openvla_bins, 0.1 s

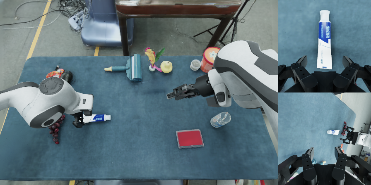R 143 16 635, -71 32 63, -69 -11 -72, 51. L -275 113 796, 0 41 91, 2 91 -41, 85. Camera 856, 0 -41 -91

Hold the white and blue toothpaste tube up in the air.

128 128 128 128 128 128 153 130 128 130 128 128 128 255
